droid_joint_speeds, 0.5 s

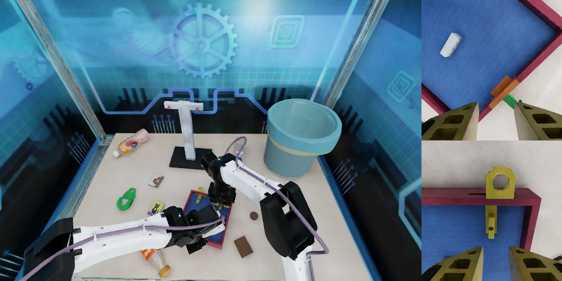R joints 34 119 94 -66 0 47, 325 -86 70, -1 0 -100, -23 -97 1, 20. L joints -61 101 69 -44 -13 6, 209 -1 79, 32 -9 -94, -87 -41 -25, 31. Camera -42 -63 807, 69 3 -72, 2 -100 -1

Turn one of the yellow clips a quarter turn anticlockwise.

[0.00, 0.00, 0.00, 0.00, 0.00, 0.01, 0.78, -0.23, -0.27, -0.50, 0.49, -0.36, -0.70, 0.66]
